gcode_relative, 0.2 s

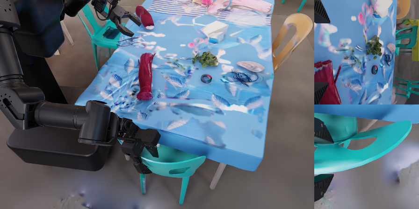R 554 -450 -7, 42 -2 -91, -23 -97 -8, 63. L 373 228 155, 81 -13 -57, -15 -99 2, 108. Camera 653 -825 817, -12 63 -76, 99 16 -2

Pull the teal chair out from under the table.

T1 G91 G1 X-0.7 Y-0.6 Z-0.7 A-0.2 B0.1 C-0.5 S21.5
